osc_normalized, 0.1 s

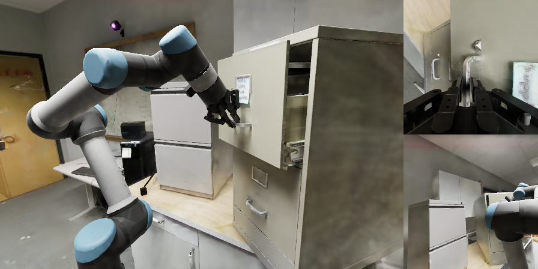R 313 -314 544, 62 -23 -75, 62 -45 65, 14. Camera -263 -572 650, 82 53 -23, 54 -84 -4

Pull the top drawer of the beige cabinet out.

[-0.030, 0.022, 0.000, 0.000, 0.000, 0.000, 0.68]
